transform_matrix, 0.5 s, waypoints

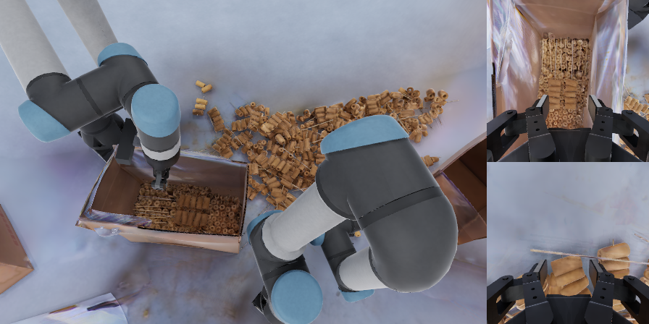R 274 -376 30, -2 17 -98, -27 95 17, 52. L -1 5 390, -10 14 -98, 79 61 1, 49. Camera -98 -337 1107, 31 28 -91, 67 -74 0
right matrix: -0.964 -0.266 -0.022 0.274 -0.265 0.948 0.174 -0.376 -0.026 0.173 -0.985 0.030; gripper: 0.052
left matrix: -0.599 0.794 -0.102 -0.001 0.781 0.608 0.142 0.005 0.175 0.005 -0.985 0.390; gripper: 0.049

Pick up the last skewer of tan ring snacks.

right matrix: -0.911 -0.409 -0.048 0.268 -0.411 0.896 0.169 -0.379 -0.026 0.173 -0.984 0.026
left matrix: -0.600 0.794 -0.102 -0.001 0.781 0.608 0.143 0.006 0.176 0.006 -0.984 0.390
